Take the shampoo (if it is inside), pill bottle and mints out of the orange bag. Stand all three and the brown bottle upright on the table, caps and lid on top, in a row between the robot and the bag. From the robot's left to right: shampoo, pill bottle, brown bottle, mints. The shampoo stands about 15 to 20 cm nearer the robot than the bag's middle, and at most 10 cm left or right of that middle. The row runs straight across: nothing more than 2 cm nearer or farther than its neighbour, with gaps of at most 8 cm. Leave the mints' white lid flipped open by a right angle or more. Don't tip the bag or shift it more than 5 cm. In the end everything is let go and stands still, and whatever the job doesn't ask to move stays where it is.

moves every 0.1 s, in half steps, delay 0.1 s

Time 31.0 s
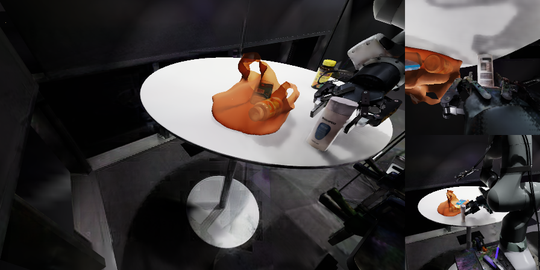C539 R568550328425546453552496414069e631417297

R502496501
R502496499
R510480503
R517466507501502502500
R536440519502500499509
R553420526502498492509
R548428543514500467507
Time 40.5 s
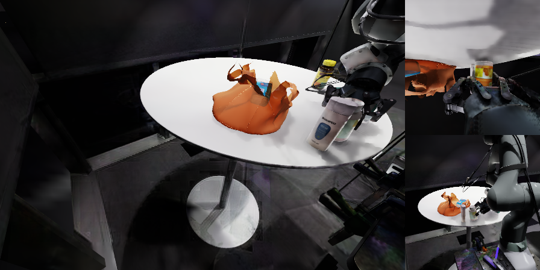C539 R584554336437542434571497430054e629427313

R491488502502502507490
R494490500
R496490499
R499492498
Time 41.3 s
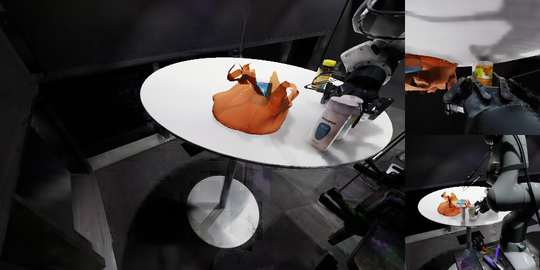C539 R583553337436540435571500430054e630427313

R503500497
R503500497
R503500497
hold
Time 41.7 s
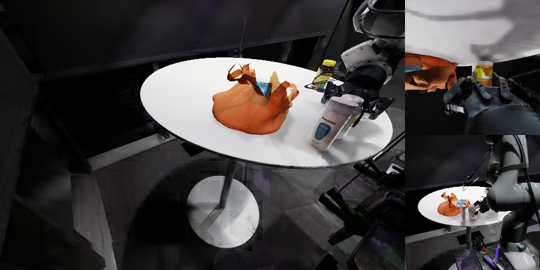C539 R583553336435540435571500430054e630426313

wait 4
R501506502
R499512502
R499516502502500499490
R499522504
R499526504e510510515
R498530506e511512518
R498528506
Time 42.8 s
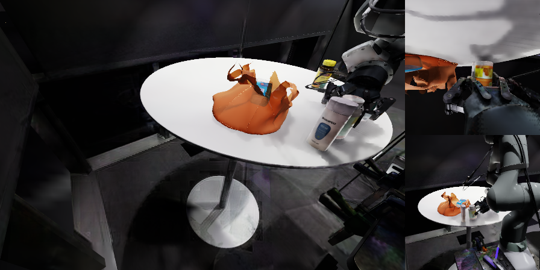C539 R583553336435540436571500429054e631426313

R501526504
R501524502502498499524
R502522501502496499524
R500522500502496499524
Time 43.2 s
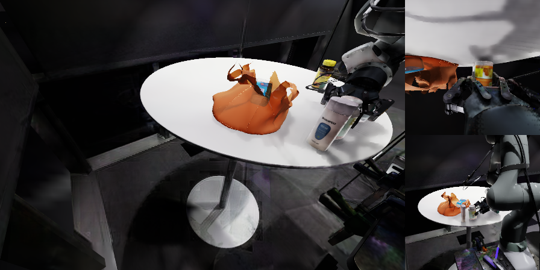C539 R583554337434540436570501428058e632426314

R500522500502496499517
R502522501502496499507
R504518501
R503512503
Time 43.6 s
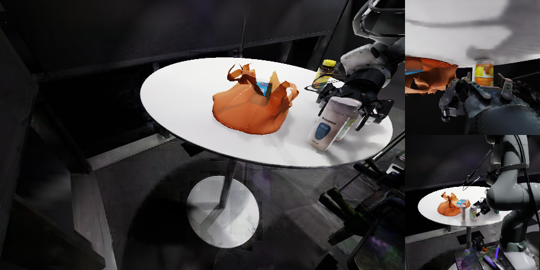C539 R583555336435541436570501429079e632427314

R503504505
R502500507
R501498504
hold
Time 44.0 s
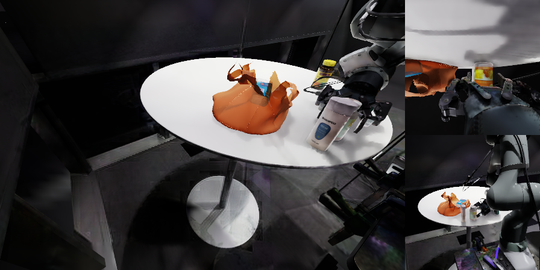C539 R583557337435541436571501429079e632428315

hold
R508484507
R516470515
R534446539501500498494
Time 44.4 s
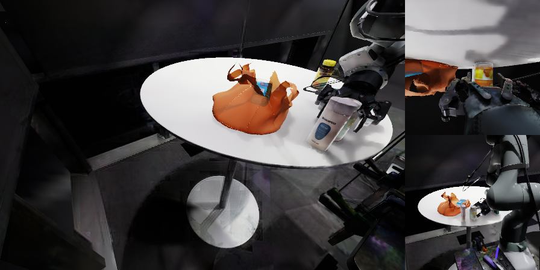C539 R584557338436542436571502430079e632428315

R549422559501500496494
R566420599515500477494e541462460
R578426632530500461500e536456448
R578430659544500450500
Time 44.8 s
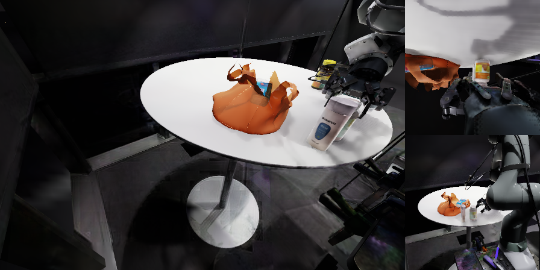C539 R592551348439548436573502432072e635426314

R570432671551498446500
R561432675553496447500
R559434674553496449500
R559440674553498449500
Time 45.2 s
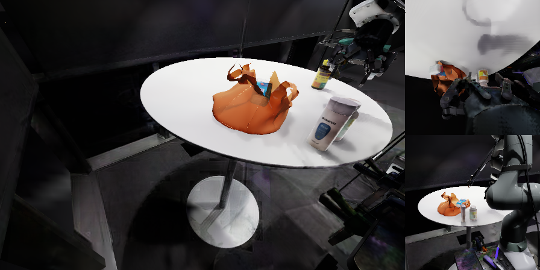C539 R605541374457577452576501434072e638421308

R561444675555498450500
R562448671555498450500
R563450667557498450500
R551468643550498457500
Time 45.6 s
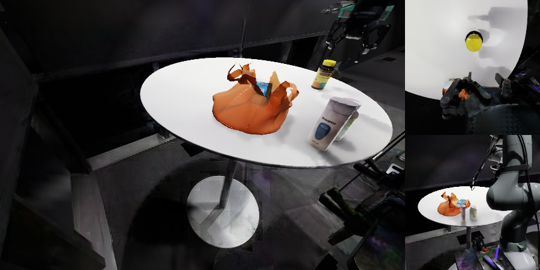C539 R616533401482596477578500438072e637421306

R541486621544500465500
R521514575527502479500
R507536540514504489500
R499532516506504495500
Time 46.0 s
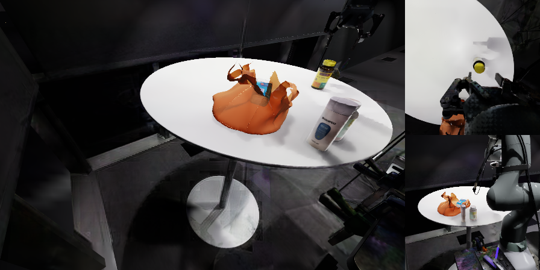C539 R622530418498600498580500440072e635421307

R498522508503506497500
R497508503
R496500501
R496498501
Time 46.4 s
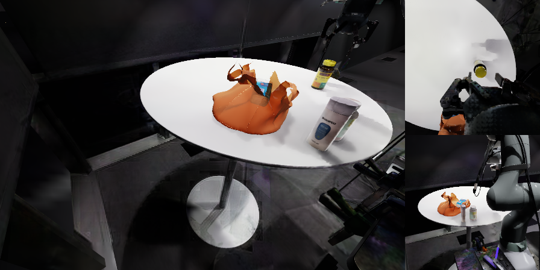C539 R622534419500600499580500440072e634423309

R496498499
R494498498
R497500497
hold
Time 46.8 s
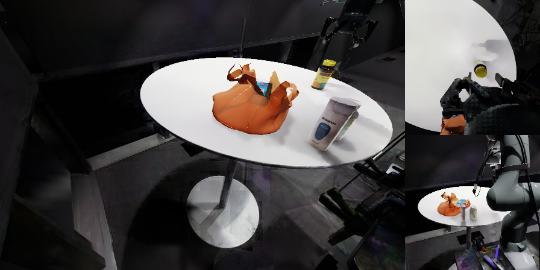C539 R622533420500600500579500439072e633423309

hold
hold
hold
R499502496
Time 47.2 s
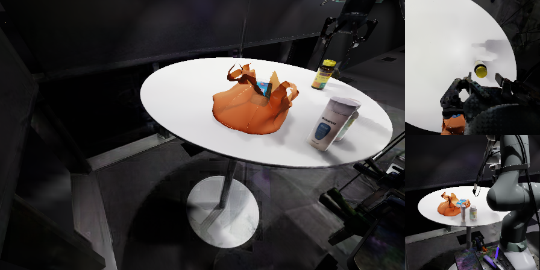C539 R622533420501600500579500438072e633423309

hold
hold
hold
R496498499
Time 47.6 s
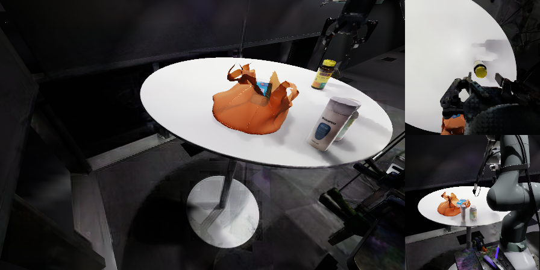C539 R622534420501600500579500438072e633423309

R496496499
R496496499
R498496499
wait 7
R499516498
R497532497
R496552499
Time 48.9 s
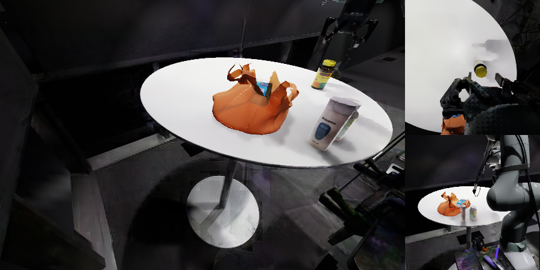C539 R622534419500600500579500438072e633423308

R495570503
R496580507
R499586510
R500578513
